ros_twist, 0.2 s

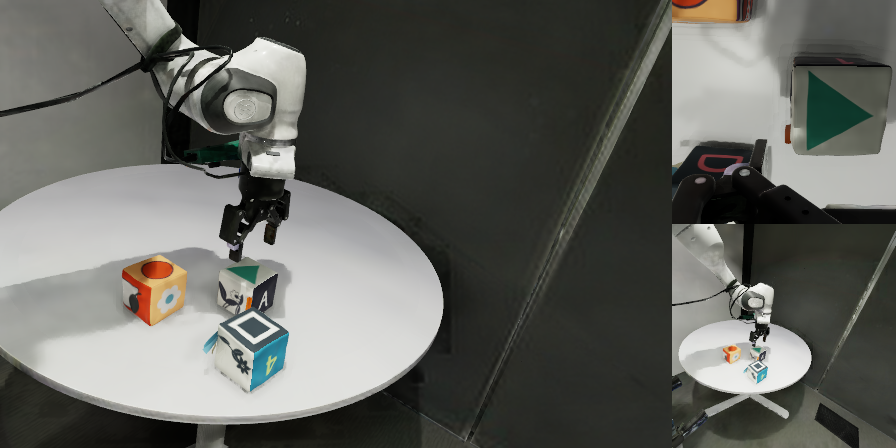R 655 -48 129, 0 0 -100, 100 1 0, 84. Camera 97 -468 534, 82 40 -42, 51 -83 20

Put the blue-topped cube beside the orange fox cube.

twist: {linear: {x: -0.171, y: -0.180, z: 0.066}, angular: {x: -0.01, y: -0.02, z: -0.02}}
gripper: {position: 0.084}
